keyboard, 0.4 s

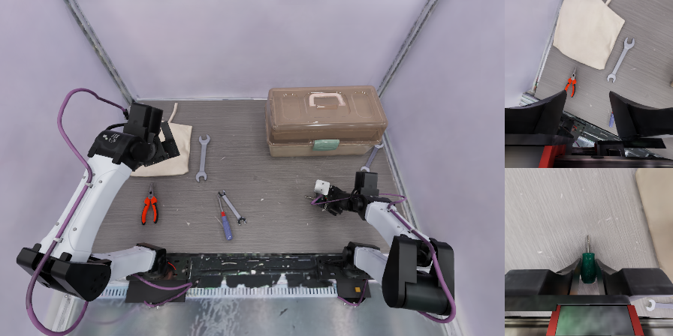R 238 835 338, -65 64 41, 33 -25 91, 32. L -301 616 393, -32 75 58, 91 5 42, 90. Camera 864, -1 87 49, 100 1 0

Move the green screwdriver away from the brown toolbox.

R> a5 f12 w5 x32
